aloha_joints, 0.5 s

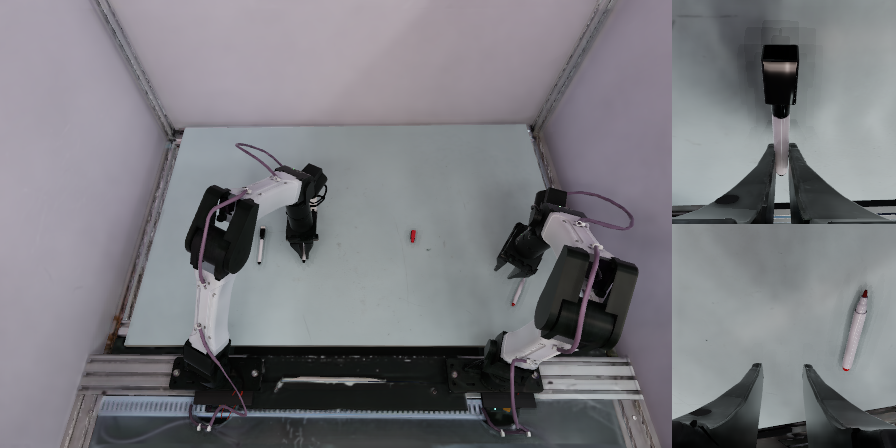R joints -19 88 51 -44 -4 15, 239 -370 58, 17 1 -99, -56 -82 -11, 31. L joints -27 123 86 -57 3 -26, 305 124 25, -6 -2 -100, -1 -100 2, 8. Camera -178 5 974, 51 3 -86, 1 -100 -3
[-0.475, 2.152, 1.507, -0.987, 0.048, -0.451, 0.08, -0.335, 1.537, 0.897, -0.772, -0.065, 0.260, 0.34]

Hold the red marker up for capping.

[-0.473, 2.155, 1.480, -0.952, 0.016, -0.460, 0.00, -0.499, 1.729, 1.054, -0.901, 0.000, 0.037, 0.36]
